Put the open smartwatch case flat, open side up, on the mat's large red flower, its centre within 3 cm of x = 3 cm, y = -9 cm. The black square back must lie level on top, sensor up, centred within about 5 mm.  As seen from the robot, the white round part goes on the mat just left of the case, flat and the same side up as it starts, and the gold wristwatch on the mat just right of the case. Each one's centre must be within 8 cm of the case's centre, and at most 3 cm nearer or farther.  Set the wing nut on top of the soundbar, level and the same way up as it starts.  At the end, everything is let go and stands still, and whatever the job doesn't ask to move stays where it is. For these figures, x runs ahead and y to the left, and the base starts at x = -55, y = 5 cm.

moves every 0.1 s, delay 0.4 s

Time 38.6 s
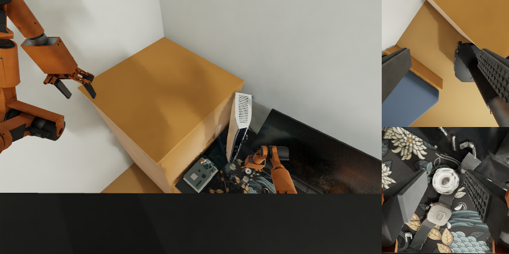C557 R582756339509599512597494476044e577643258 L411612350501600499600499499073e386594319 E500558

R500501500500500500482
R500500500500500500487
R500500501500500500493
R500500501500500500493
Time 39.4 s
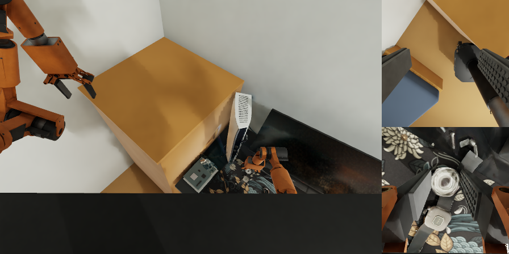C557 R582758339510599512597493476034e578643258 L411612350501600499600499499073e386594319 E500558

R490465479501512504490
R487462473500508503490
R488462474
R489462474e495503469
R489462475e498502471
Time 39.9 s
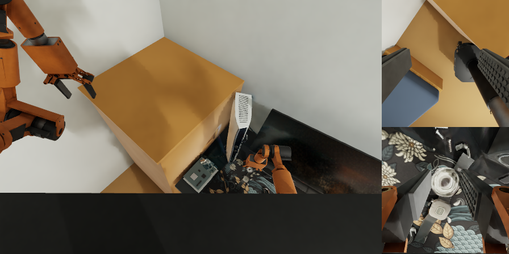C557 R580745335508599513594497466034e574644249 L411612350501600499600499499073e386594319 E500558

R490462475
R489461475
R492478485
R498495495e505502495
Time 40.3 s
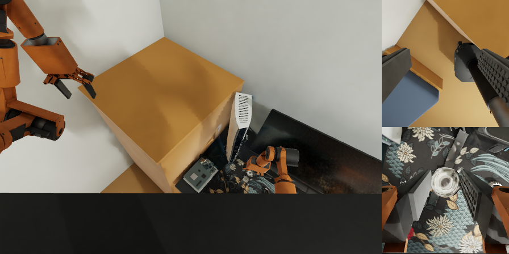C557 R576730326507599513594497465034e569645239 L411612350501600499600499499073e386594319 E500558

Re507502499
hold
hold
hold
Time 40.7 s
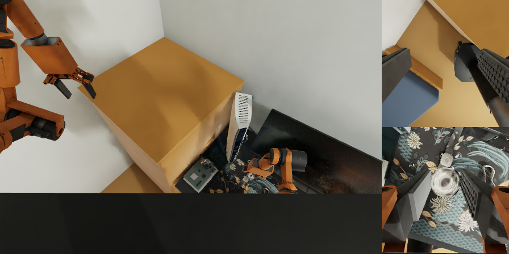C557 R573720320507599513594498465034e568645232 L411612350501600499600499499073e386594319 E500558

R504509494501501500490e508502491
R514531477503504499490e528505469
R525554450504507500490e551504444
R531565422502508502490e567496427
R531561405500510504490e570485426
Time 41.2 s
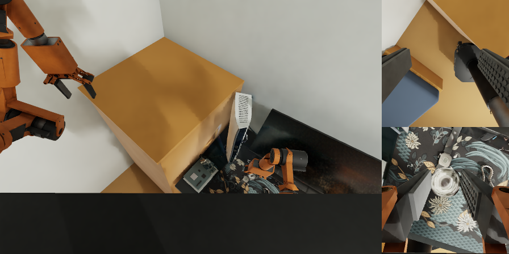C557 R573721319507599514594498465034e574645227 L411612350501600499600499499073e386594319 E500558

R527547406498509505490e562478436
R519527433498506504490e540481460
R509510472499502502490e517491484
R502502495
